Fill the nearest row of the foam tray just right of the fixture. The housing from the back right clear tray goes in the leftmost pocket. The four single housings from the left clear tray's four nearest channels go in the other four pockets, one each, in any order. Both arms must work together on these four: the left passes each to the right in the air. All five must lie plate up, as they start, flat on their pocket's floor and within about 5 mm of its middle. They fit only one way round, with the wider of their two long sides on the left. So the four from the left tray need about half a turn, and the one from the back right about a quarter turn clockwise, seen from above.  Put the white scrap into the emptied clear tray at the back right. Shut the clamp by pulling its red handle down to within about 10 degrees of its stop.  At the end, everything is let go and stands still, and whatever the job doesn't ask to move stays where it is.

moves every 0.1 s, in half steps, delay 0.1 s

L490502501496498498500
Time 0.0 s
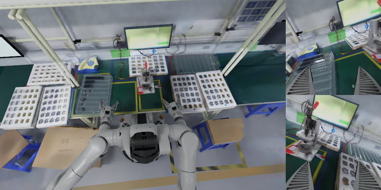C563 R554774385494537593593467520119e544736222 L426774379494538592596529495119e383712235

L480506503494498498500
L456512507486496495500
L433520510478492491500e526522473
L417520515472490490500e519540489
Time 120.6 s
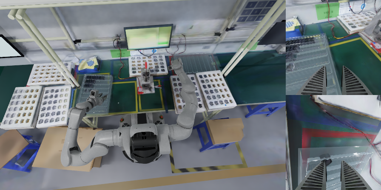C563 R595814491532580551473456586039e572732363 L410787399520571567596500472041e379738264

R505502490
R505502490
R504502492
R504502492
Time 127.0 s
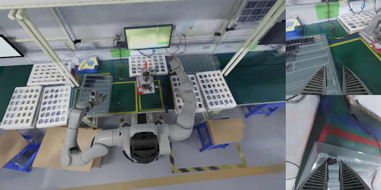C563 R598816485537582544453476585030e569730365 L410787399520571567596500472041e379738264

hold
Re510502497
Re510502497
hold
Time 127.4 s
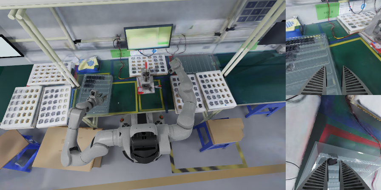C563 R597816485537582544452476585030e569730365 L410787399520571567596500472041e379738264

hold
hold
hold
R500500496e518502495
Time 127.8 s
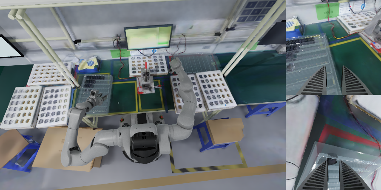C563 R597816486537582544453476585030e570729365 L410787399520571567596500472041e379738264

R500500496e524500493
R502500494
R500496496e525504491
R502500496
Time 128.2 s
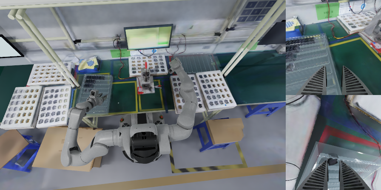C563 R596815485537582544453475585030e572729365 L410787399520571567596500472041e379738264

R506506494
R506510494
R504510496
R504508498
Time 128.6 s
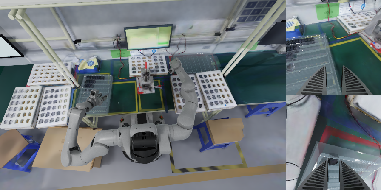C563 R597816484537582544453476585030e572729365 L410787399520571567596500472041e379738264

R500508500
R498510500
R498510500
R498510498e502508496
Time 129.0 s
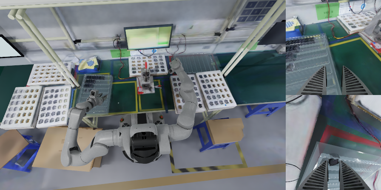C563 R598817485537582544454475585030e571730365 L410787399520571567596500472041e379738264

R498510498e504508494
R498510498
R498510498
R500500500
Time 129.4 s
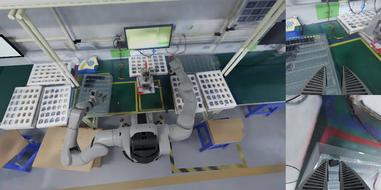C563 R598817485537582544453475585030e570730365 L410787399520571567596500472041e379738264

hold
hold
hold
hold
R500502498
